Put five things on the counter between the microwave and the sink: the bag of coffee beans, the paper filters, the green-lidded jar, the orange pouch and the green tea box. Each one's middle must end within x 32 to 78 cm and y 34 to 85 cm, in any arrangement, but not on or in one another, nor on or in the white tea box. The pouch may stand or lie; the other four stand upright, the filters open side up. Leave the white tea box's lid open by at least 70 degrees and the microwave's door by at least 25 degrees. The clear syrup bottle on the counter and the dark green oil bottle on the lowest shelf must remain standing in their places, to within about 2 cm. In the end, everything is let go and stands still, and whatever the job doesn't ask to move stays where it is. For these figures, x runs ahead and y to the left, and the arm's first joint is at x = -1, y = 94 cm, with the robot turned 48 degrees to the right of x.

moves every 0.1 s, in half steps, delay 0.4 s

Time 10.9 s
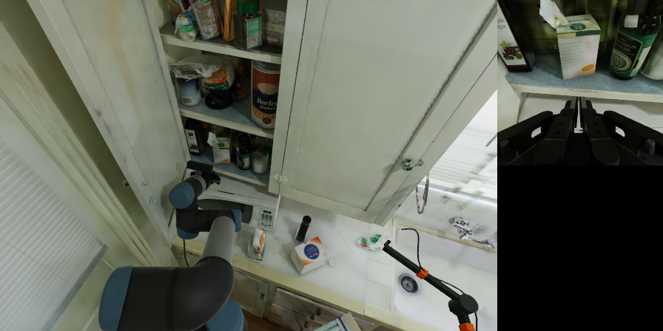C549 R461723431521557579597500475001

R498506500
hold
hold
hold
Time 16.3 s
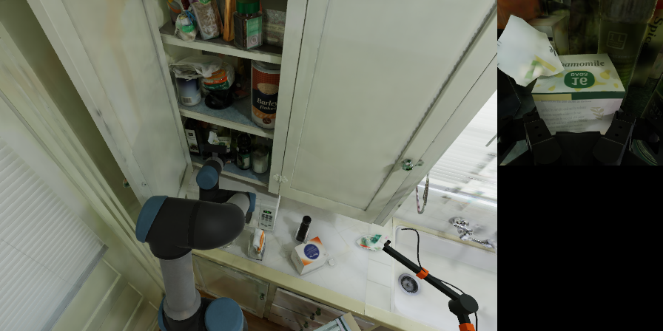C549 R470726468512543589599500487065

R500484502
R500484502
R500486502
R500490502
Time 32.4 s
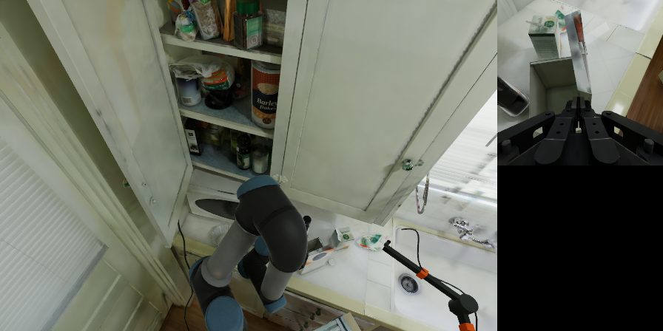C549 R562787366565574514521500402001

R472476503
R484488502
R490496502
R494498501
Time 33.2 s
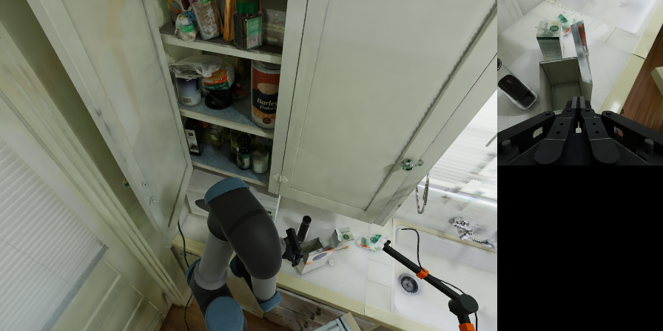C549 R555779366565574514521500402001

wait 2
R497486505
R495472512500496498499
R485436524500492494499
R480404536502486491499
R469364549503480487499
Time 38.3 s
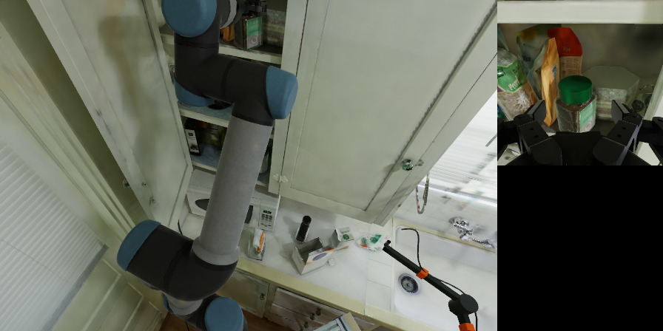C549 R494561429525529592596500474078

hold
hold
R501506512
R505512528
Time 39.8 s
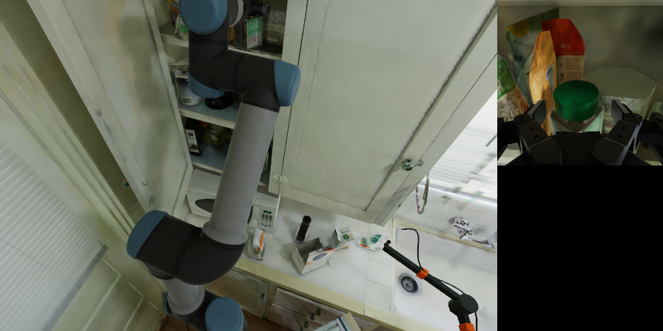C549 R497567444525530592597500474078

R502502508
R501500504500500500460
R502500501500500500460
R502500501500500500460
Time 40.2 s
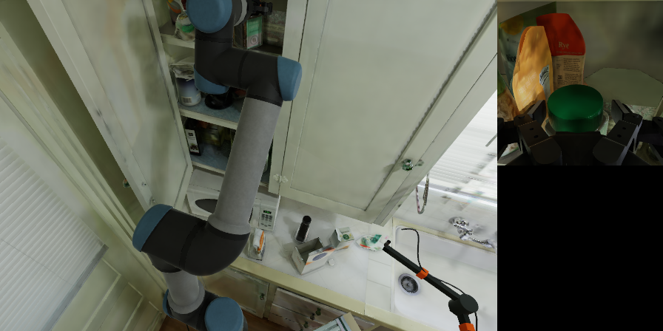C549 R499568450525530592596500474070

R502500500500500500460
hold
hold
hold
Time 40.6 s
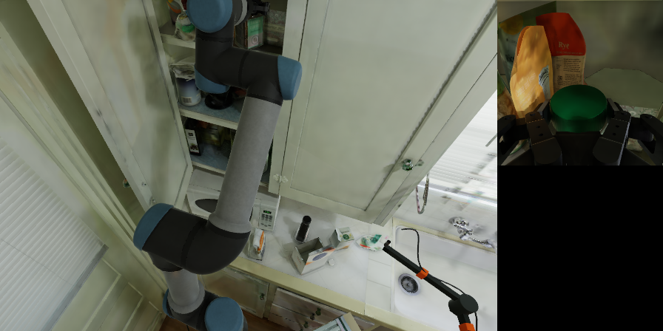C549 R499568450525530592596500474061

hold
R502490500
R500480500
R500472500
R500468500
R500474498
R500480498
R500488498
R500492498
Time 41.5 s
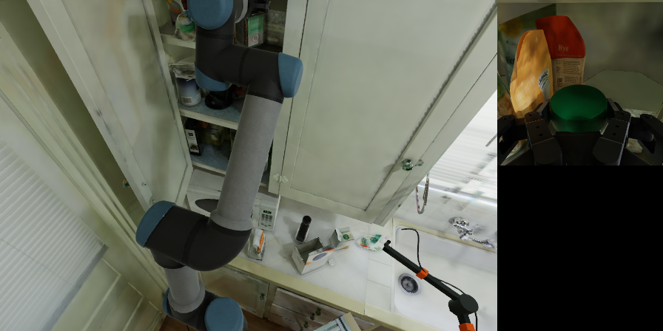C549 R499566450525530592596500474061

R500496500
R498496500
R498498500
hold
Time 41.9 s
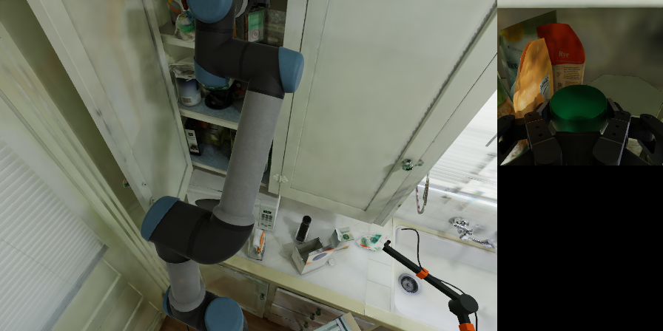C549 R499564450525530592596500474061

hold
hold
R496500484
R492500469
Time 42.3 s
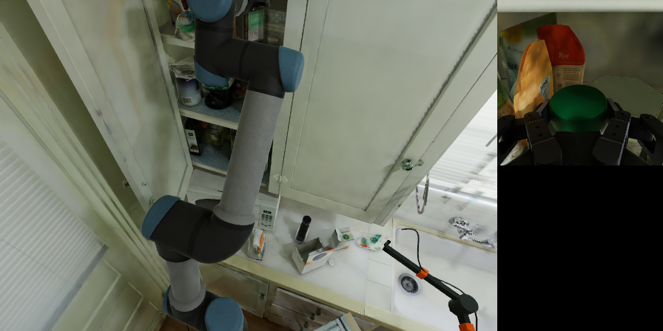C549 R499564450525530592596500474061

R487498431
R480498396
R476500355
R473506327498500500490
R488528322494498501490
R501552324488496503490
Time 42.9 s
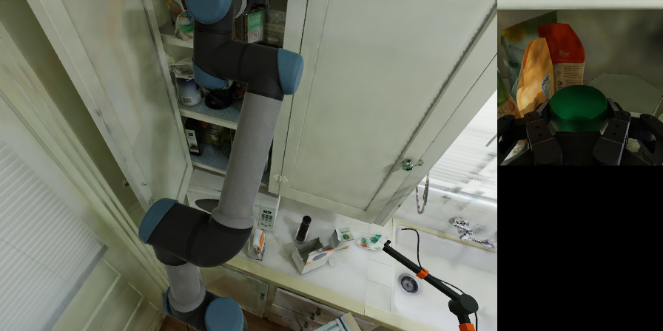C549 R498564446525530592596500474061

R529592344484492504490
R552624363481488505490
R576652390481486505490
R591668411483484504490
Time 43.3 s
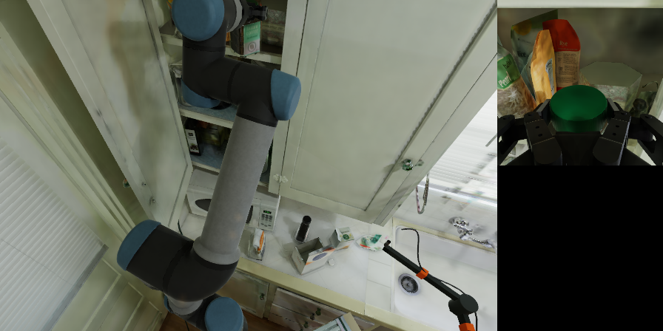C549 R496566426525531592597500474061

R603678433485484506490
R611684447487484505490
R613686457489484505490
R616688461488484503490
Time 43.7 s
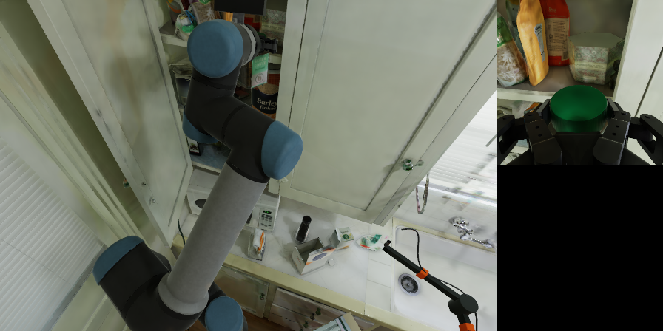C549 R504581411519540590598499479061

R616688461490484502490
R614690461492484502490
R611690458494486501490
R610692454496486501490
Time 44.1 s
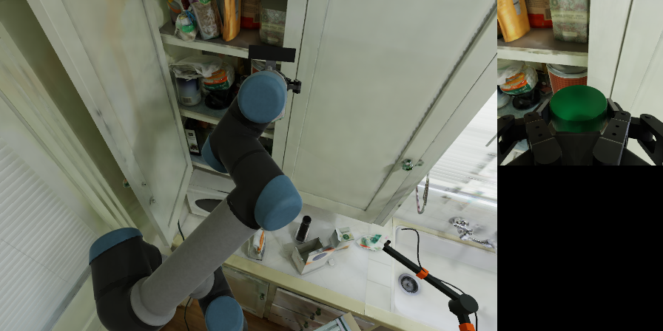C549 R517603405512546588599500486061

R607692448496488501490
R604692445498488500490
R603692441498490500490
R600694438500490500490
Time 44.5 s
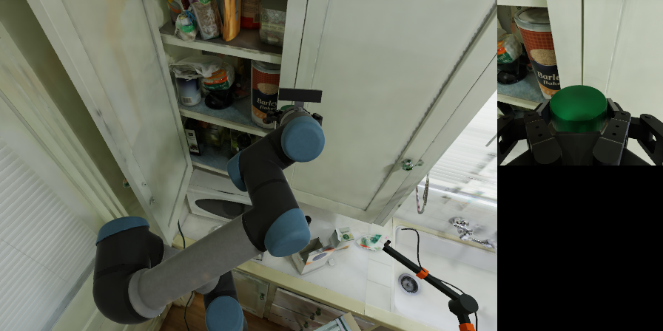C549 R532626400506549587600500493061

R597694434502490501490
R596694432502492501490
R595694429504492501490
R594694425506494500490
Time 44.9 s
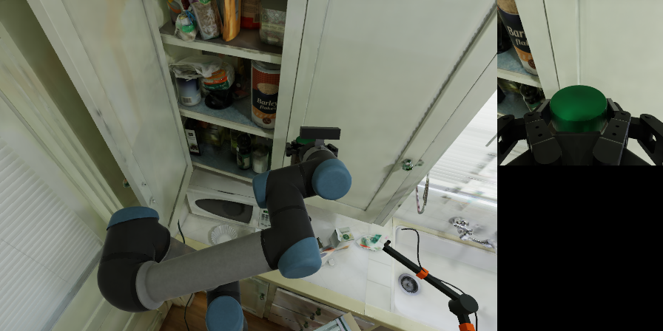C549 R543646395503551586600500497061

R594692421509496502490
R593692417509496502490
R589690412511498501490
R589690410511500501490
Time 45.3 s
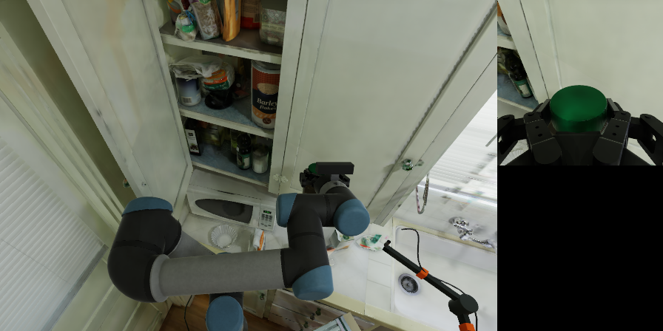C549 R556673386499550586600500502061

R585688404513502501490
R584686400515504500490
R583684397517504502490
R580684393519506501490
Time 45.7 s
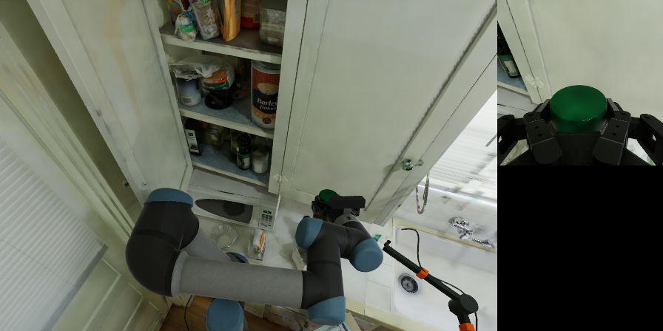C549 R566693377497548588600500503061

R583684397519506501490
R587686402519506501490
R596686422516504500490
R602688439516502500490
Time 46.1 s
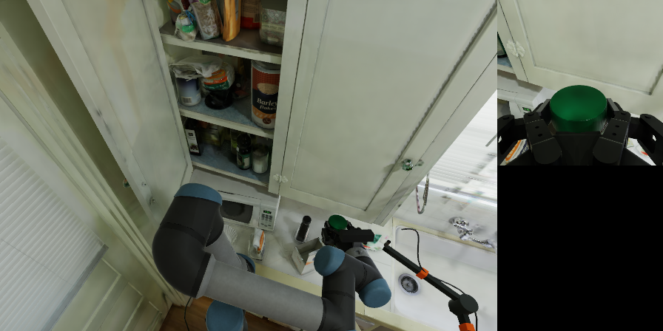C549 R578718364498542591600500502061

R611690464515498500490
R618688485513496501490
R626686508511492501490
R629682527508490500490
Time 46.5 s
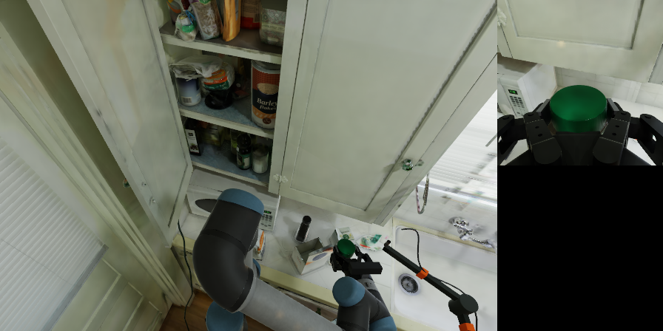C549 R590740353499535594600500501061

R632678547506486500490
R633672561504484501490
R633666576502482501490
R631658585500482500490
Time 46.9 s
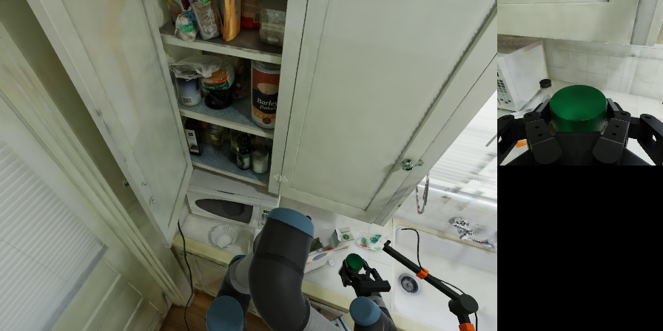C549 R604762351497531595600500503061

R613642595500484500490
R596626602500486500490
R563600604500490500490
R537578604500494502490
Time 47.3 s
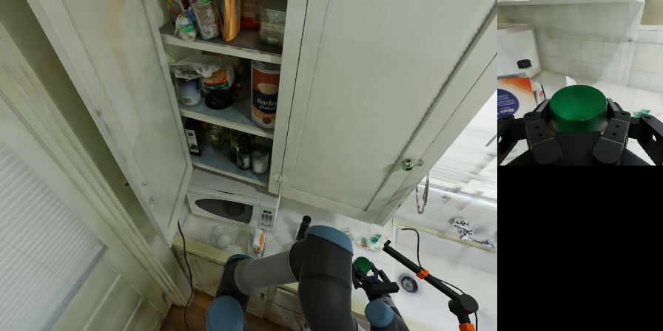C549 R620782358490529595599500510061

R513562594
R500552582
R496546559
R496542540
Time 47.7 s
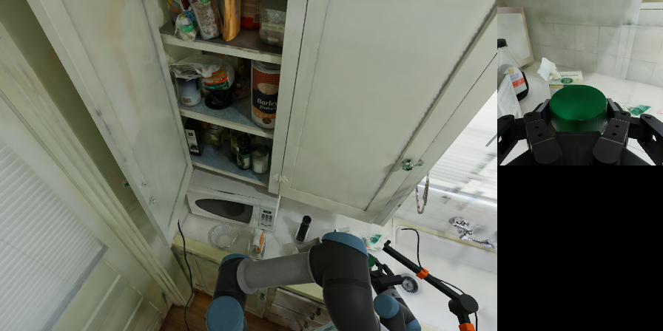C549 R631797370485530594599500516061

R496530524500500500517
R497520513500500500517
R498512507500500500517
R499506504502500500517
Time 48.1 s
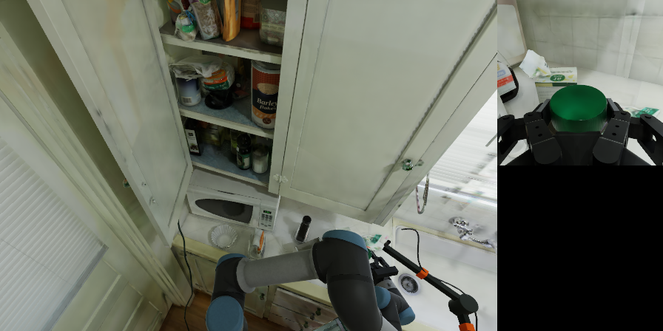C549 R632803379484530594599500517061

R499504502502500501517
R499502502502500501505
hold
hold
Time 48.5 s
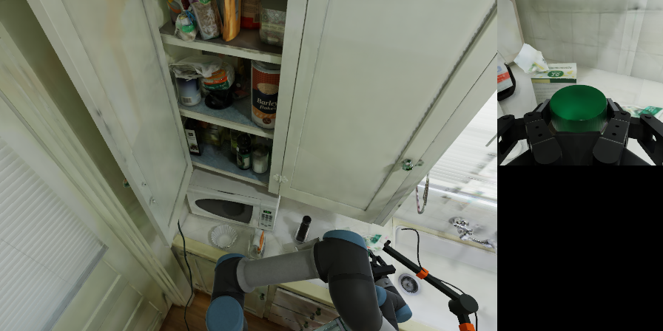C549 R631805380484530594599500517073

hold
hold
hold
hold
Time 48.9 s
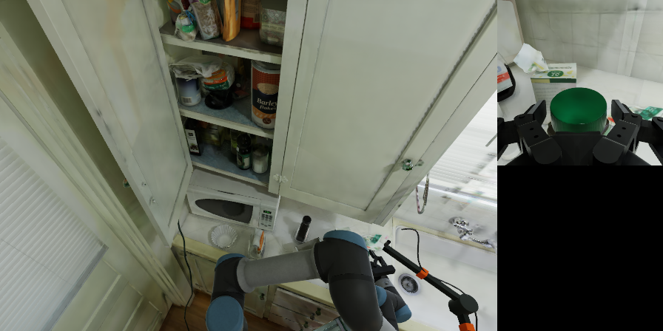C549 R631805381484529594599500517078

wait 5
R503492487
R504484474
R509464444
R514444416
R502422392500504500500
R488406377500508500500
